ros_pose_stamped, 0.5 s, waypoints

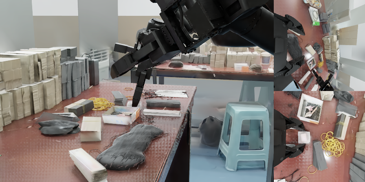R 350 11 14, 26 4 -97, 17 -98 0, 57. L 270 429 208, 75 -36 -56, -41 -91 3, 92. Camera 46 1201 354, 23 -95 -23, -97 -24 0
right_pose: {position: {x: 0.3498, y: 0.0112, z: 0.0144}, orientation: {x: -0.987, y: -0.086, z: -0.132, w: 0.011}}
right_gripper: {position: 0.0571}
left_pose: {position: {x: 0.2704, y: 0.4293, z: 0.2077}, orientation: {x: 0.865, y: -0.181, z: 0.454, w: 0.111}}
left_gripper: {position: 0.0924}

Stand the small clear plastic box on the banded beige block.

right_pose: {position: {x: 0.3465, y: 0.0112, z: 0.0128}, orientation: {x: -0.988, y: -0.086, z: -0.128, w: 0.013}}
right_gripper: {position: 0.0688}
